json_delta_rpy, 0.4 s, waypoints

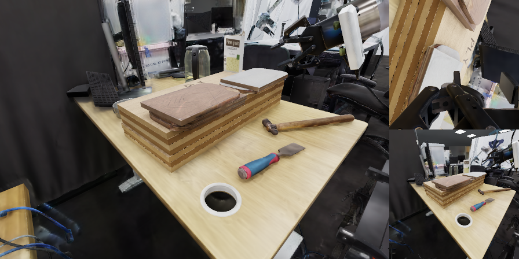R 490 -46 252, 80 38 -46, 33 36 87, 55. Camera 164 513 357, 70 -51 -50, -61 -79 -4

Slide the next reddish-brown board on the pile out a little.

{"arm": {"position": {"x": 54.0, "y": 102.3, "z": 43.7}, "rotation": {"roll": -17.0, "pitch": 16.9, "yaw": 16.7}, "grip": 0.61}}
